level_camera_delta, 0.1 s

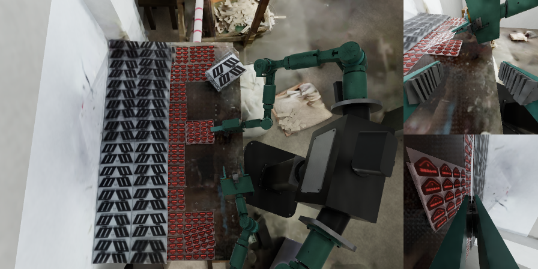R 57 1379 327, -93 35 -6, -35 -93 -2, 2. L 153 1338 111, -12 50 86, 99 0 14, 80. Camera 1471, 0 98 21, 100 0 0

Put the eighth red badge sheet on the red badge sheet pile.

R500505500500499500498 L503501501500500500500
